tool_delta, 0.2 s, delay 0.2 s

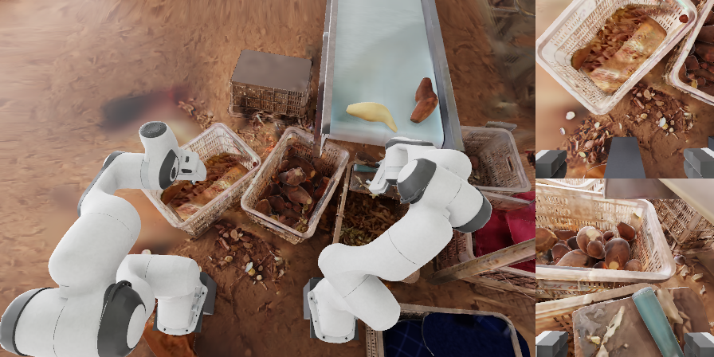R 485 1149 630, -44 79 42, 51 -17 84, 78. L -300 902 461, -1 100 -3, 100 1 -4, 78. Camera 1535, 1 89 46, 100 -1 0

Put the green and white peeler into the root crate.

R489523529498508513500
